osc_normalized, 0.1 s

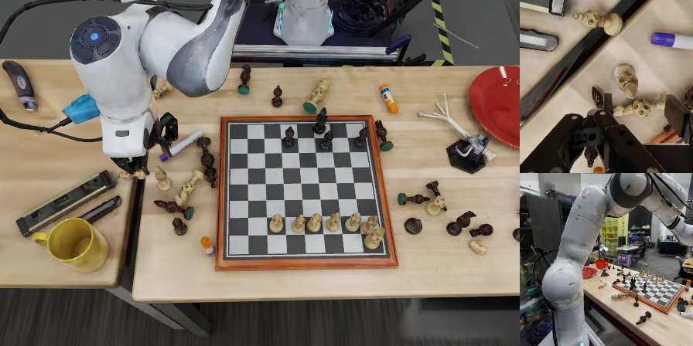R 549 -360 107, 0 1 -100, -71 70 1, 51. Camera 947 -159 844, -45 1 -89, 2 100 1

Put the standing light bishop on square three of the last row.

[0.000, 0.000, 0.000, 0.000, 0.000, 0.000, -0.20]
